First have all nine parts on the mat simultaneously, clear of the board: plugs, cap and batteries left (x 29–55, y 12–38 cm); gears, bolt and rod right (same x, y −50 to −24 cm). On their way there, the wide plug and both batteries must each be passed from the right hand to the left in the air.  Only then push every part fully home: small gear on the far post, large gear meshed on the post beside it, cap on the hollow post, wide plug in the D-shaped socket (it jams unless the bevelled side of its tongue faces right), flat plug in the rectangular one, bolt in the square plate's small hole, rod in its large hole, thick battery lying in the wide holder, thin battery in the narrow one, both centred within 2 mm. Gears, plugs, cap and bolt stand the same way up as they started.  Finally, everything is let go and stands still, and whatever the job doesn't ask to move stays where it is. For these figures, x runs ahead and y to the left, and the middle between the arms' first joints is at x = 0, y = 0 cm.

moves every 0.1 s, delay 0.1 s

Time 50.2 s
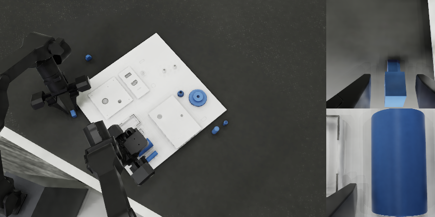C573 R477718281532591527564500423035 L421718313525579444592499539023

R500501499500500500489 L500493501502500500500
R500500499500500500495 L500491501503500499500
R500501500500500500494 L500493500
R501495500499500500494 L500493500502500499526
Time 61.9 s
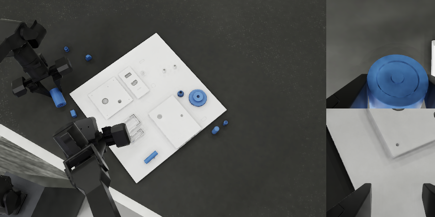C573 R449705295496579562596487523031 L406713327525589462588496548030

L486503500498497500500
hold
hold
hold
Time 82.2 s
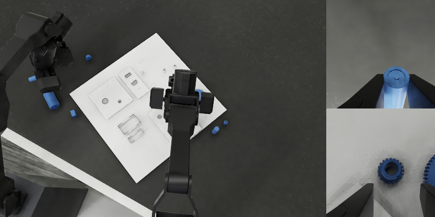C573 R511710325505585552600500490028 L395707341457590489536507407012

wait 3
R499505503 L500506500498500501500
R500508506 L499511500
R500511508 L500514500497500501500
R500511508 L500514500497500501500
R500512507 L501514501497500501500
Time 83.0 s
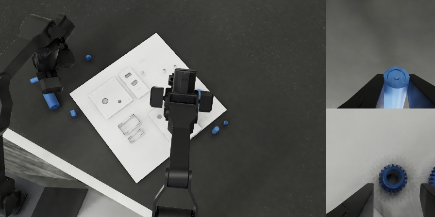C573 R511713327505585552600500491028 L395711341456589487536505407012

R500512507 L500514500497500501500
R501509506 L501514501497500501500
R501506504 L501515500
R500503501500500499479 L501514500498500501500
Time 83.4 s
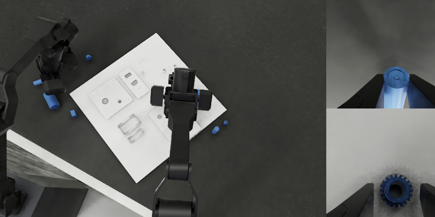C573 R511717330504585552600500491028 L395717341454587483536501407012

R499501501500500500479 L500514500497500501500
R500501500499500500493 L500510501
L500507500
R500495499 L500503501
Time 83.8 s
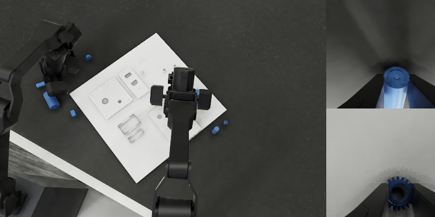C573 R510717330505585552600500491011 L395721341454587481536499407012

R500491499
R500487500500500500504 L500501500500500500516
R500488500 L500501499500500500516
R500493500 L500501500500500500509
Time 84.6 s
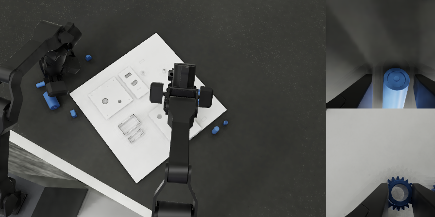C573 R510711330505585552600500491011 L395721341454587481536499407025

R500490500 L500487500
R500487500 L500487500501500499500
R500487500 L500488500503500499500
R500492500 L500492500503500499506
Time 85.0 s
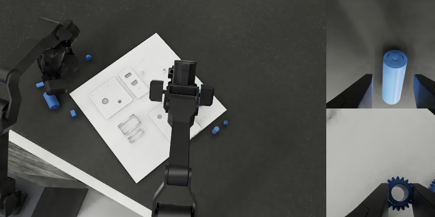C573 R510706330505586552600500491011 L395717341454587482536500407025

R500497500 L500494500502500499506
L500495500
L500495500501500500500
L500496500
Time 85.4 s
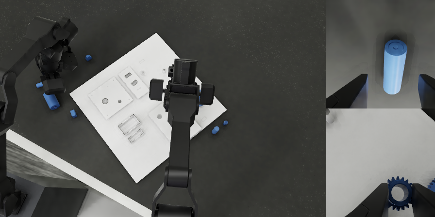C573 R510705330505585552600500491011 L395715342455588484536502407030

L500497500
hold
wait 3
L498501499501499497500
L496502498501498490500
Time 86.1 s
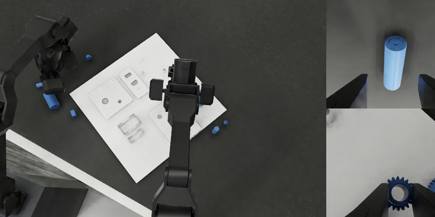C573 R510705330505585552600500491011 L395714341455588484536502407030

L494503497502498481500
L493502497505498474500
L492499497508499471500
L494496498511501471500
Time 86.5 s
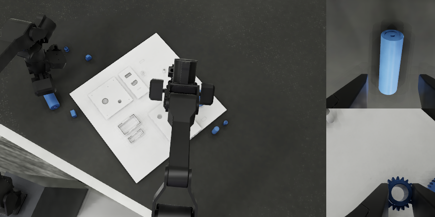C573 R510705330505585552600500491011 L392715340481598488539496408030

L495493499513503474500
L497493499512503480500
L498494499508502488500
L500497499504501495500
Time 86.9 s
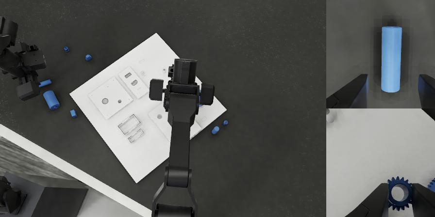C573 R510705330505586552600500491011 L390713339514599503536498407030

hold
hold
hold
hold
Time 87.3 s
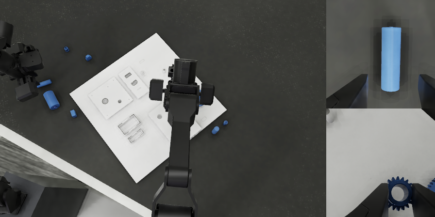C573 R510705330505586552600500491011 L390713339516599506536499407030

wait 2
R510501499500503500500
R536505499501508500500
R569510495500515500500
R595514487500521501500
R607516477500525501500
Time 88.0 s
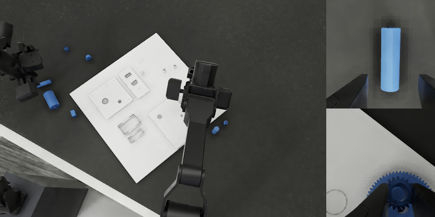C573 R534709328514586550596500473011 L390713339516599506536499407030

R608516467501525501500
R598515461500523501500
R577512463500519501500
R547508475500512500500
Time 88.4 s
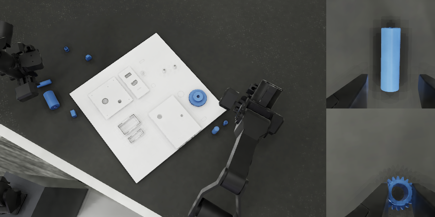C573 R570715315527586544584501446011 L390713339516599506536499407030

R518503490501504500500
R503500499
hold
hold
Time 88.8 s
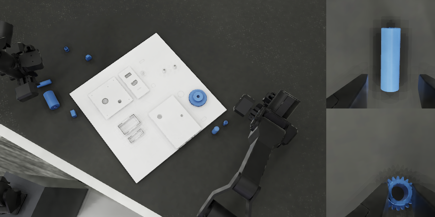C573 R578716311530586543580502440011 L390713339516599506536499407030

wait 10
R500504500
R499507500
R500507500
R501506500
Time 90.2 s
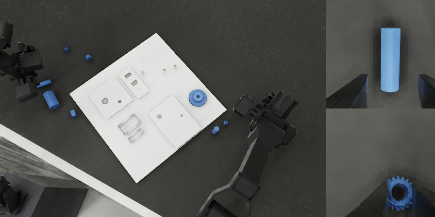C573 R578718311530585543580502440011 L390713339516599506536499407030

R501505501
R500503501
hold
R500501500500500500515
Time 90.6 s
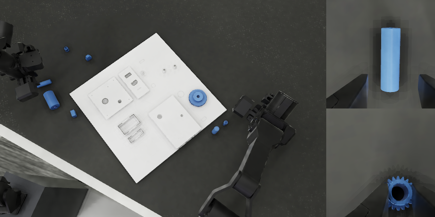C573 R578719311530585543580502440011 L390713339516599506536499407030

R500501499499500500515
R500500500500500500510
hold
hold
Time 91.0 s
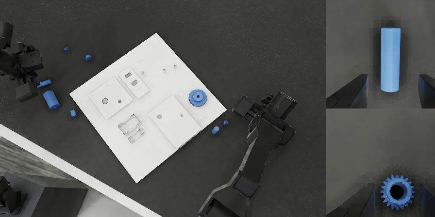C573 R578719311530585543580502440027 L390713339516599506536499407030

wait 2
R500499500
R500497500
R500494500
R500492500
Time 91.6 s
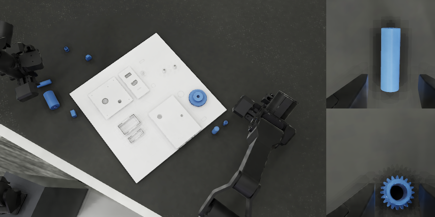C573 R578719311530586543580502440027 L390713339516599506536499407030

R500489500500500500522
R500486500500500500522
R500490500500500500510
R500497500
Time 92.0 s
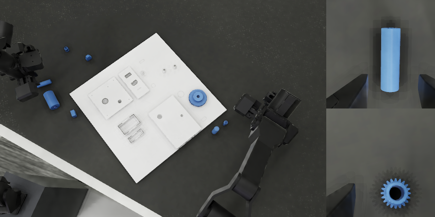C573 R578714311530585543580502440049 L390713339516599506536499407030

hold
hold
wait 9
R488499505500498500500
R458497517500491499500
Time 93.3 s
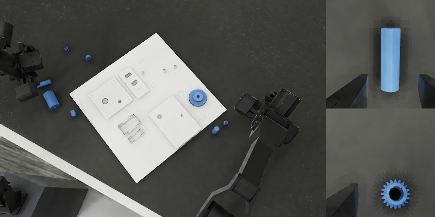C573 R577714311529586543581502441047 L390713339516599506536499407030

R421494527500482499500
R396493528499476499500
R391493520499475499500
R405495509500478499500
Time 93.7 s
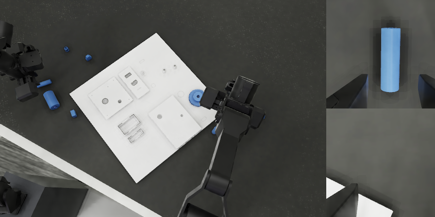C573 R539711321516586549594501467047 L390713339516599506536499407030

R438497502500486499500
R476498499500495500500
R496500499
hold
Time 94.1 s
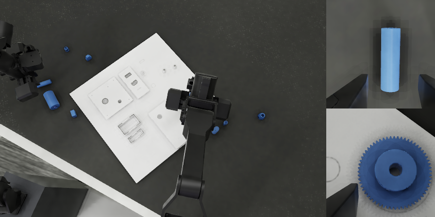C573 R524710322511585551598500479047 L390713339516599506536499407030

hold
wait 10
R501504503
R501508506
R501507505
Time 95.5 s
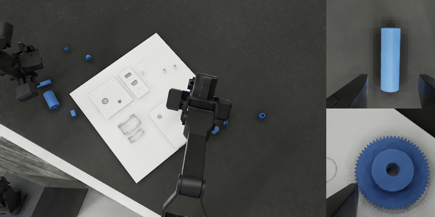C573 R524711322511585551598500479047 L390713339516599506536499407030

R501507504
R502507505
R501507505
R501506505
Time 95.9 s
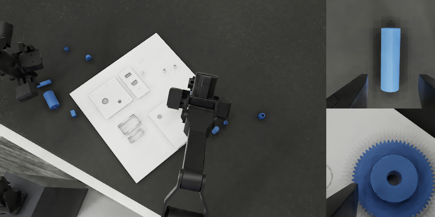C573 R525714324511586551598500479047 L390713339516599506536499407030

R501506505
R501507504
R501505503
R501503503
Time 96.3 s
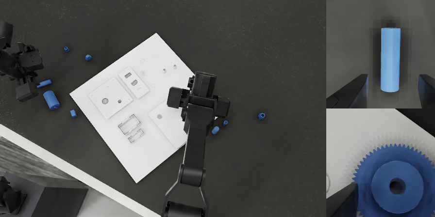C573 R525717326511586551598500479047 L390713339516599506536499407030

R501503503
R500502502500499500476
R500501501500499500476
R501500500500500499488
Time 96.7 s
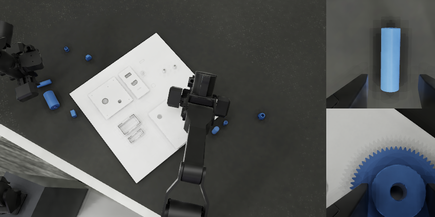C573 R525718327511585551598500479030 L390713339516599506536499407030

R501501499500500500494
R500500500500500500494
R500500500500500500494
R500501500500500500504
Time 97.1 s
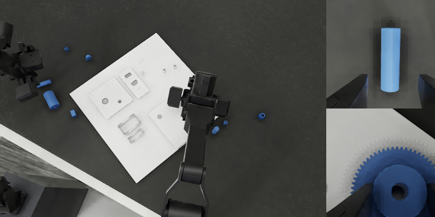C573 R525718327511585551598500479030 L390713339516599506536499407030

hold
R501495499
R500489500
R500485500
R500484500
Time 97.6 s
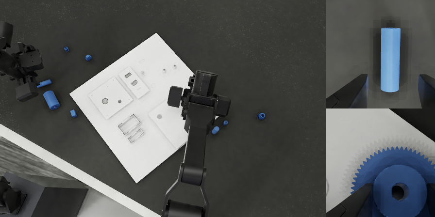C573 R525715326511586551598500479030 L390713339516599506536499407030

R500491500
R500496500
hold
hold
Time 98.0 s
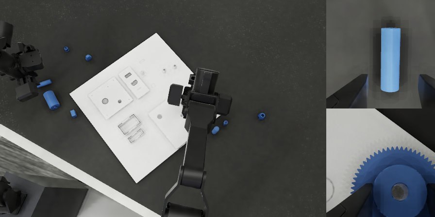C573 R525712326511585551598500479030 L390713339516599506536499407030

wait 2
R523500494500505500500
R574500477500517500500
R612500457500526500500
R596500456500523500500
R543500477500511500500
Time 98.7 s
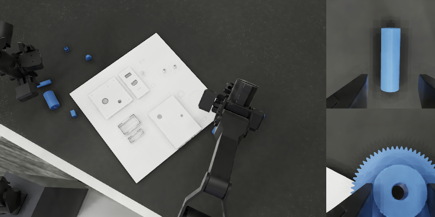C573 R555712315523586547590500456030 L390713339516599506536499407030

R506500496
R497500501
hold
hold
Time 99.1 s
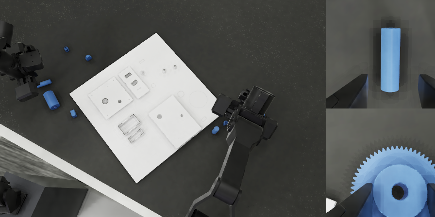C573 R561712312525586545587500451030 L390713339516599506536499407030

hold
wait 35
R500504500
R499508501
R500510501
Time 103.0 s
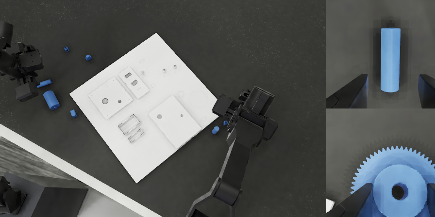C573 R561713312525585545587500452030 L390713339516599506536499407030

R500510500
R501506500
R500506501
R500507500
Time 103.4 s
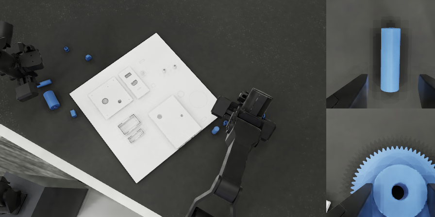C573 R561716312525586545588500452030 L390713339516599506536499407030

R500506500
R501505500
R500505501
R500504500
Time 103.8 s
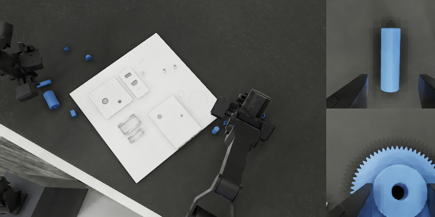C573 R561719312525585545588500452030 L390713339516599506536499407030

hold
R500500500500499500515
R500501500499499500515
R500500501500500500510
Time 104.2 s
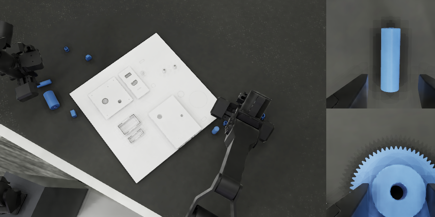C573 R561719312525586545588500452046 L390713339516599506536499407030

hold
hold
hold
hold
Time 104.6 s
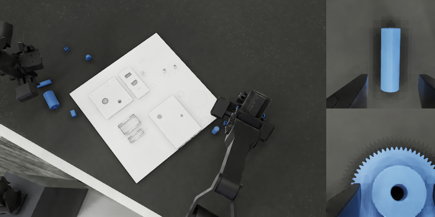C573 R561719312525586546588500452044 L390713339516599506536499407030

R500498500
R500497500
R500494500
R500493500
R500489500500500500486
R500487500500500500486
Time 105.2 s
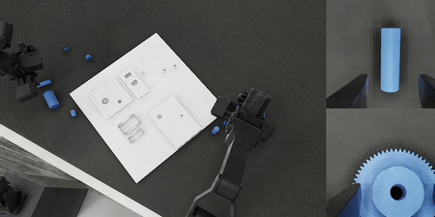C573 R561717312525586545588500452039 L390713339516599506536499407030

R500491500
R500496500
hold
hold
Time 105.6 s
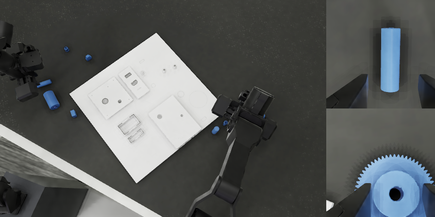C573 R561714312525586545588500452031 L390713339516599506536499407030

hold
R515498494500503500500
R543492484500510499500
R552490479500512499500
R529494487500507500500
R506499498
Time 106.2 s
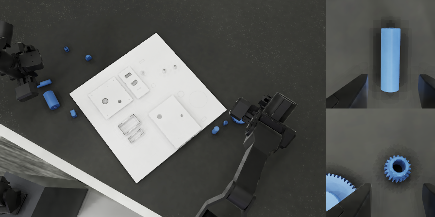C573 R576711306531585542581499441031 L390713339516599506536499407030

R498501502
hold
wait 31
R502503503 L501505501
R504508506 L502511501
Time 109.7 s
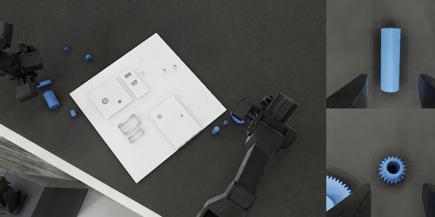C573 R575712307530585542581500442031 L390713339516598506536500407030

R503506504 L502508500
R503505504 L501508500
R504506505 L502509501
R503506504 L501509500
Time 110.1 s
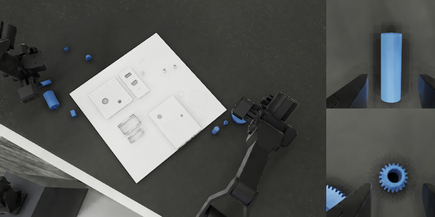C573 R576715309530586542581500442031 L391716339516598506535500406030

R502506503 L501508500
R503506504 L501508500
R502506504 L502508501
R501505503 L501506501
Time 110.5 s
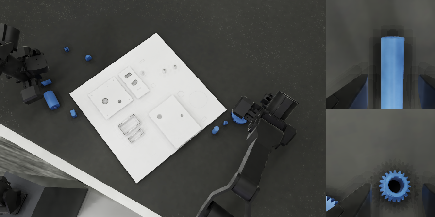C573 R578718310530586542581500442031 L392720340516598506535500406030

R502503502 L500505501
R502503502 L501505500
R501502502500500499477 L500503499500500500478
R500501501501500500477 L500501500500500500478
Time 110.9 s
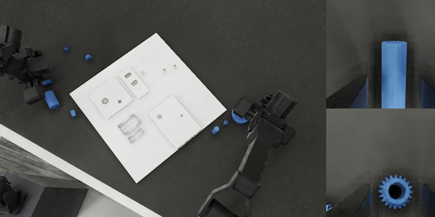C573 R578719311530586542581500442024 L392721340516598506535500406024

R500500500500500500491 L500500500500500500491
hold
hold
hold
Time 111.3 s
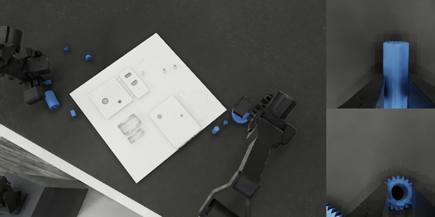C573 R578719311530585542581500442012 L392721340516598506535500406012

R500500500500500500504
hold
R500496500 L500495500
R500491500 L500489500
R500488500 L500486500
R500487500 L500486500
